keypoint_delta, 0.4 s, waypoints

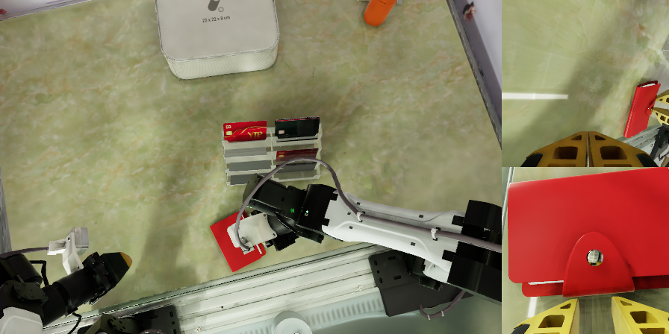R 19 788 0, -39 90 -21, -44 2 90, 20. L -246 741 -63, 53 76 38, 61 -66 44, 0. Camera 808, 0 99 17, 100 0 0

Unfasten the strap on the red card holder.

R326491500509498492504498478 L500500500
